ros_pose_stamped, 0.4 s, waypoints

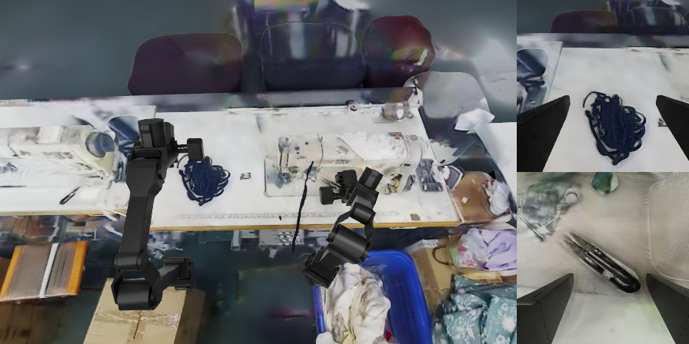R 300 -337 22, 57 5 -82, 8 -100 0, 73. L 349 209 281, 74 1 -67, 2 -100 0, 86. Camera -118 -40 973, 47 1 -88, -2 -100 -2
right_pose: {position: {x: 0.2999, y: -0.3370, z: 0.0222}, orientation: {x: -0.954, y: -0.039, z: -0.298, w: 0.015}}
right_gripper: {position: 0.0735}
left_pose: {position: {x: 0.3490, y: 0.2088, z: 0.2812}, orientation: {x: -0.914, y: -0.009, z: -0.406, w: 0.002}}
left_gripper: {position: 0.0859}

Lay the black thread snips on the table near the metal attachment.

right_pose: {position: {x: 0.2994, y: -0.3312, z: 0.0193}, orientation: {x: -0.954, y: -0.039, z: -0.298, w: 0.014}}
right_gripper: {position: 0.0739}
left_pose: {position: {x: 0.3490, y: 0.2090, z: 0.2815}, orientation: {x: -0.914, y: -0.009, z: -0.407, w: 0.003}}
left_gripper: {position: 0.0860}
